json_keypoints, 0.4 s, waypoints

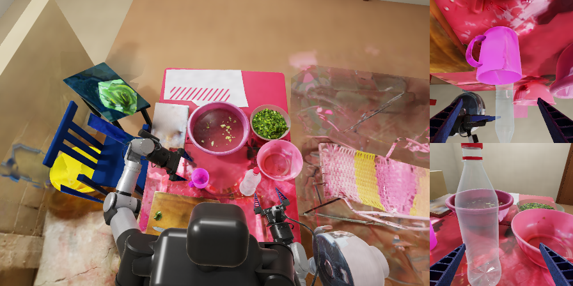R 312 -258 178, 95 30 -8, 30 -95 2, 103. L 408 129 155, -11 -66 -74, 99 -15 -1, 103. Camera 15 -11 1331, 43 1 -90, 5 -100 1
{"right": {"points": [198.2, -294.0, 187.5, 293.4, -199.0, 176.2, 331.0, -316.5, 179.2]}, "left": {"points": [421.0, 208.4, 244.2, 468.8, 119.9, 154.5, 347.5, 138.9, 155.1]}}

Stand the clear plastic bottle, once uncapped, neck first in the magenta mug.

{"right": {"points": [193.5, -245.1, 121.4, 292.6, -153.6, 121.7, 325.6, -272.5, 121.5]}, "left": {"points": [420.3, 207.8, 244.1, 468.1, 119.0, 154.6, 346.6, 138.0, 155.5]}}
